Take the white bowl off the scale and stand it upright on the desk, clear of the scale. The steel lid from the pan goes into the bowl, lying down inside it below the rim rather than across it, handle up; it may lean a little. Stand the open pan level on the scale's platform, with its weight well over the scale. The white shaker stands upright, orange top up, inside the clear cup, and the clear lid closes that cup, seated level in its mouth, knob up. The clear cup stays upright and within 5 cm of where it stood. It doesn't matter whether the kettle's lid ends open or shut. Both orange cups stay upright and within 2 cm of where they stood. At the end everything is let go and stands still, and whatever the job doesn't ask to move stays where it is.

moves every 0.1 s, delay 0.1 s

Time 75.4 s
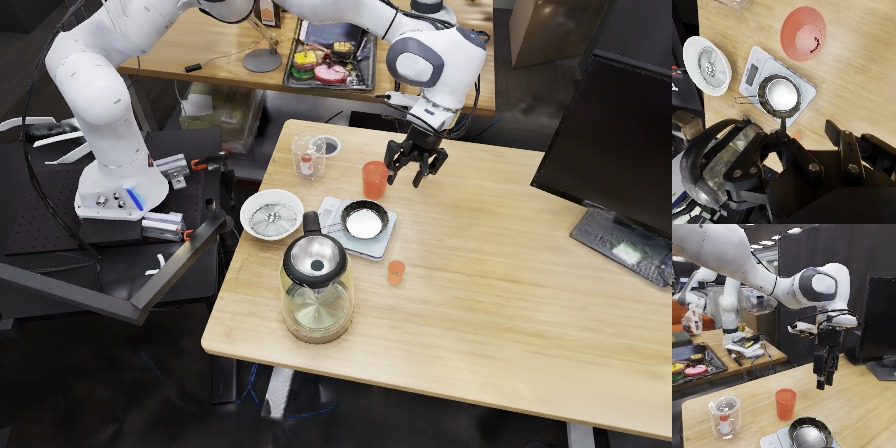C553 R536706435470593480593533514062e444613483

R498505504
R500503503
R501502502
hold
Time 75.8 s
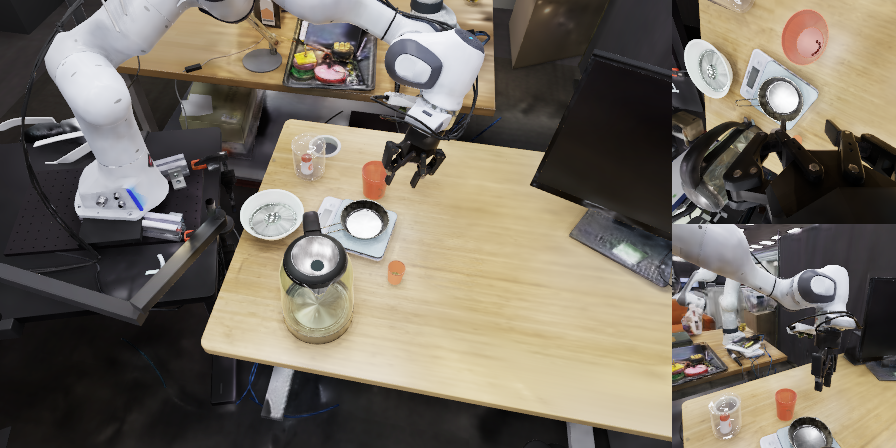C553 R536707436470593481593533514062e444614483

hold
hold
hold
hold
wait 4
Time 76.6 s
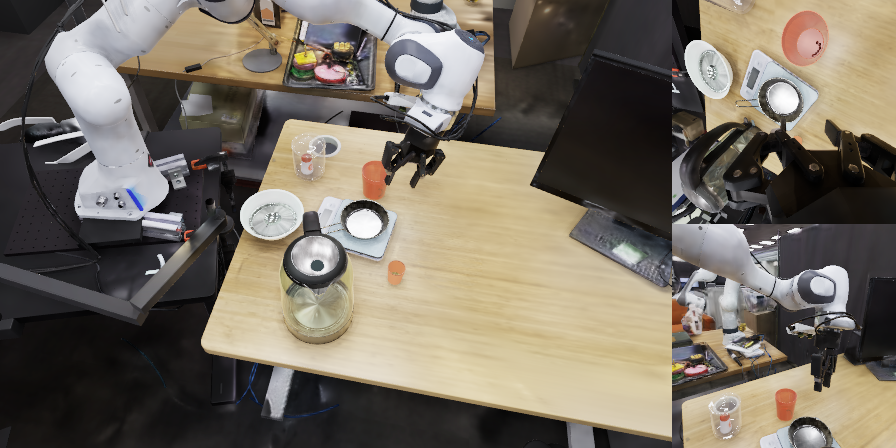C553 R536707437470593481593533514062e444614483

hold
hold
hold
hold
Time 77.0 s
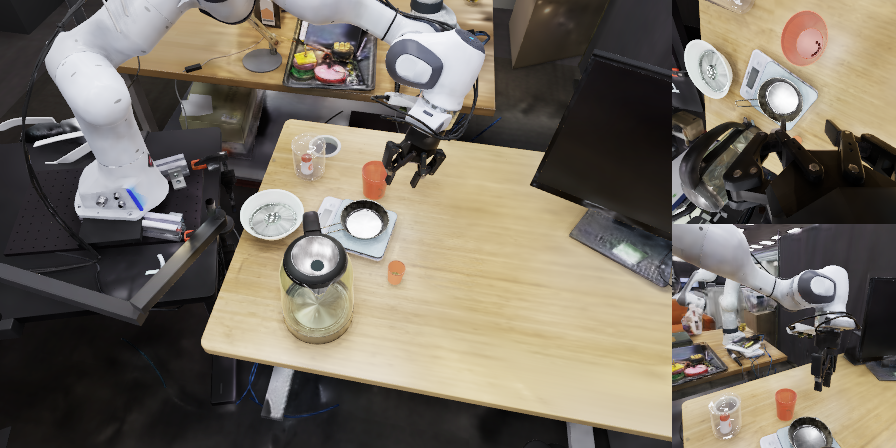C553 R536707437470593481593533515062e444614483

hold
hold
hold
hold
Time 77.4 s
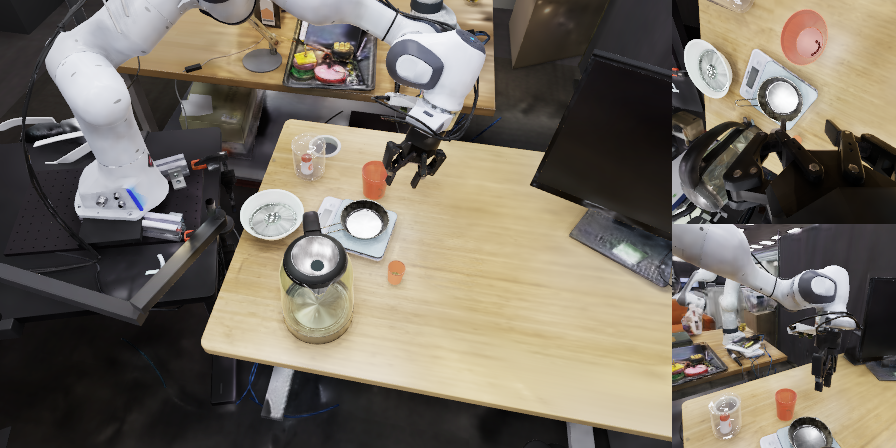C553 R536707436470593481593533514062e445614483

done
